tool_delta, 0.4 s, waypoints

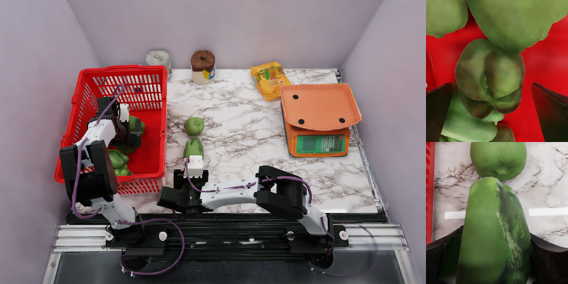R -82 913 352, -6 53 84, 100 8 2, 64. L -344 901 495, -7 91 40, 100 4 7, 101. Camera 959, 0 87 49, 100 0 0

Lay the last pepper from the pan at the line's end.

R482507509498499497512 L495499529499502501501
